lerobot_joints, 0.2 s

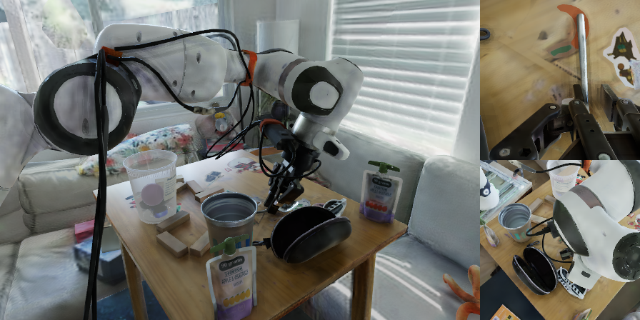R joints 6 43 -25 -62 26 75 17, 625 -43 17, -39 27 -88, 55 84 1, 25. Camera 128 -458 398, 64 66 -38, 71 -70 -3
{"j1.pos": 6.0, "j2.pos": 42.5, "j3.pos": -25.1, "j4.pos": -62.4, "j5.pos": 25.5, "j6.pos": 75.1, "j7.pos": 17.2, "grip.pos": 28}

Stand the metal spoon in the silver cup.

{"j1.pos": 6.5, "j2.pos": 41.9, "j3.pos": -25.3, "j4.pos": -63.4, "j5.pos": 24.4, "j6.pos": 75.5, "j7.pos": 16.4, "grip.pos": 0}
